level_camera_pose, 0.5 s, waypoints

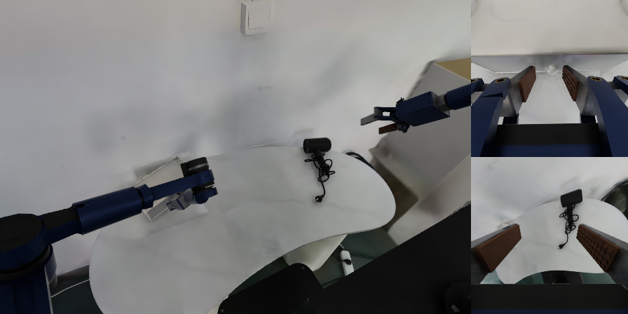R 425 454 559, -43 77 46, 88 46 6, 75. L -224 748 483, -45 77 45, 70 -1 71, 41. Camera 799, 0 73 69, 100 0 0
R606613390457577546588546506075 L444687371455577545570499571041

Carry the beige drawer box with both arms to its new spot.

L442668365455577545570499571041
